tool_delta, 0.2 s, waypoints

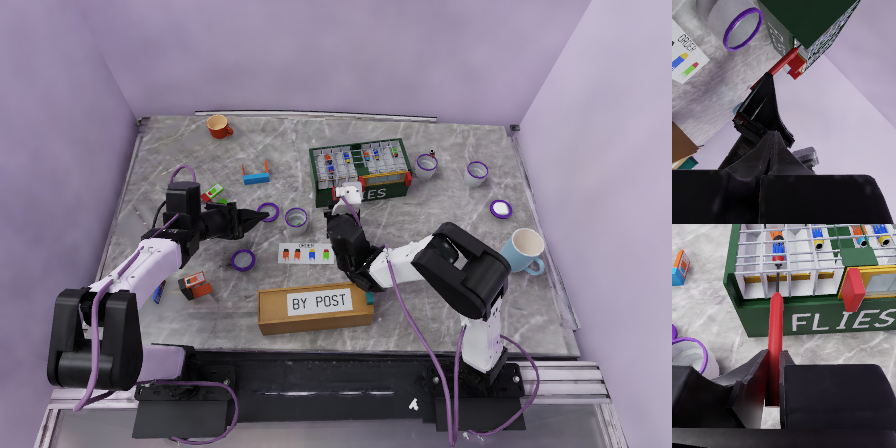R 25 869 551, -13 21 97, 99 2 12, 12. L -149 805 494, 59 55 60, -7 -70 71, 0. Camera 965, 2 86 51, 100 -2 0

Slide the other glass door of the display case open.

R503499497500501501488 L500500500500499501500
